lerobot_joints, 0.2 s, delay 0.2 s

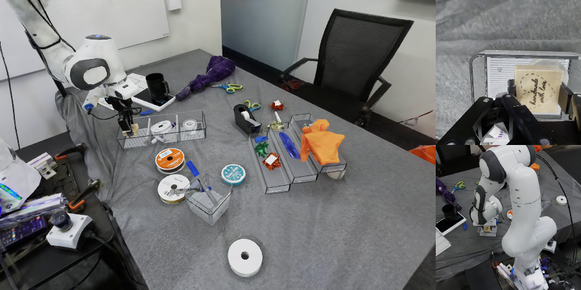R joints 7 16 3 -155 -8 171 44, 381 83 43, -1 0 -100, 46 89 -1, 50. Camera 251 -713 606, 41 61 -68, 81 -59 -4
{"j1.pos": 7.2, "j2.pos": 16.4, "j3.pos": 3.1, "j4.pos": -155.0, "j5.pos": -8.4, "j6.pos": 170.5, "j7.pos": 44.1, "grip.pos": 56}

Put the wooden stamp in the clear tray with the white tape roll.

{"j1.pos": 7.3, "j2.pos": 17.0, "j3.pos": 3.0, "j4.pos": -155.2, "j5.pos": -8.5, "j6.pos": 172.5, "j7.pos": 44.6, "grip.pos": 11}
